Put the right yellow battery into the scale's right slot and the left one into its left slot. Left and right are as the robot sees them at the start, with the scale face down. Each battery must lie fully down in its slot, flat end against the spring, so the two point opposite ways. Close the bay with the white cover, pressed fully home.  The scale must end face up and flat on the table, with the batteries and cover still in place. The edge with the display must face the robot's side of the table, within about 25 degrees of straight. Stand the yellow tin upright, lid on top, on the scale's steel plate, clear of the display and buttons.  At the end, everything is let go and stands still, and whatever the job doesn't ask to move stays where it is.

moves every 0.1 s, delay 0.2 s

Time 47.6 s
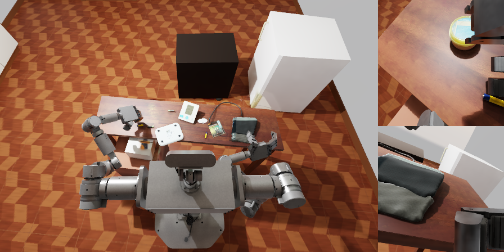C562 R609781381500535594404473510123e590782289 L399790406453586481532537587077e393768328

L501503497500494500509
L501502498501494500500
L501503498500495500500
L500503498500496500500
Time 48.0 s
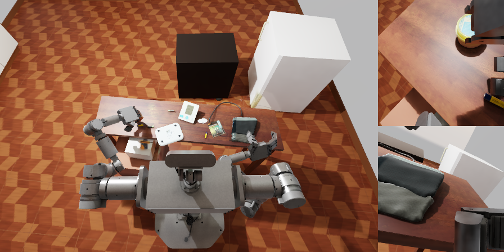C562 R609781381500535594404473510123e590782289 L399791405455586477524536590084e396771325

L500502498500496500500
L500501499500497500500
L500501499500497500508
L501502498500496499508
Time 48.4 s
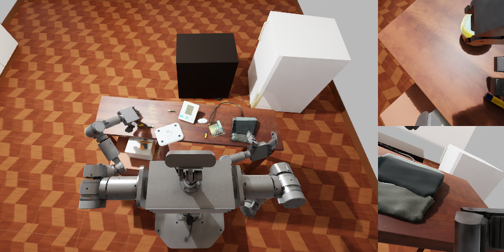C562 R609781381500535594404473510123e590782289 L399792405457586474518536592084e399773323

L501502498500496500500
L500502499500497500500
L500502499500497500500
L501502498500496500500
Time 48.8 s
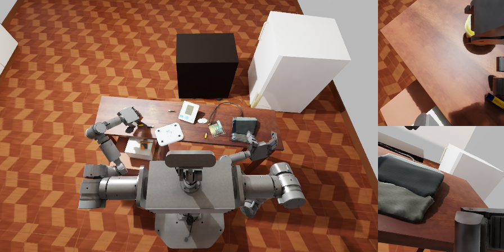C562 R609781381500535594404473510123e590782289 L399792404458587472513536592090e401773322

L500501498501496500500
L500501498500496500500
L501502499500497500500
hold
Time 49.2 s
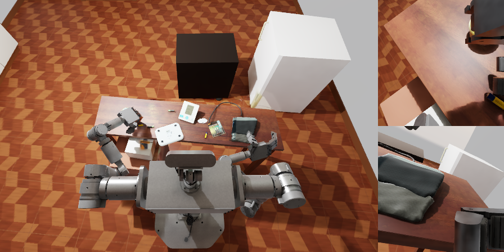C562 R609781381500535594404473510123e590782289 L399793403461587469507536593090e403774320

hold
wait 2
L501504501e501501499
L503511503e504502496
L504512503e504502495
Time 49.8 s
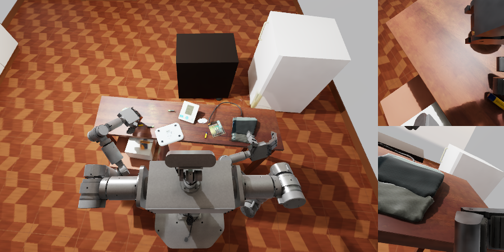C562 R609781381500535594404473510123e590782289 L400794403461587469506535593090e404775319

L502506501e502501497
hold
hold
hold
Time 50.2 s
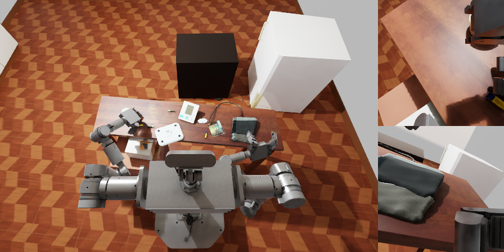C562 R609781381500535594404473510123e590782289 L401797404461587469506535593090e405775318

hold
L500501500
L500502500
L500502500
L500502500
L500503500
L500503500
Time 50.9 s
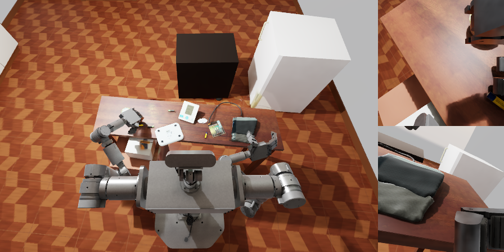C562 R609781381500535594404473510123e590782289 L401798404461587469506535593090e405775317

L500502500
L500502500
L500502500
L500502500
